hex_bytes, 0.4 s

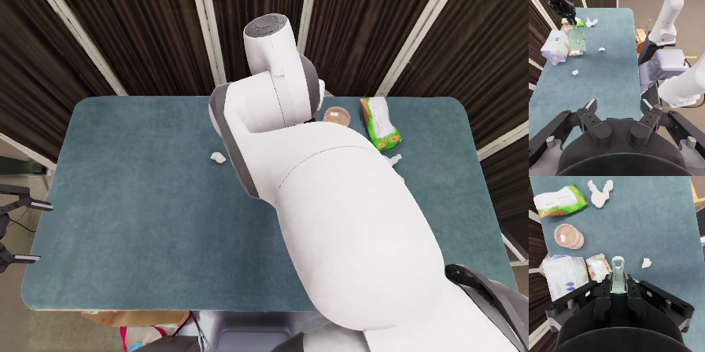R 68 646 362, 20 98 -7, -22 -2 -98, 20. L -412 531 97, 56 83 0, 1 0 -100, 85. Camera 850, 0 93 37, 100 0 0

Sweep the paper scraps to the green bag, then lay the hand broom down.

5608A678D7A07F998CFFF800800800800800800003
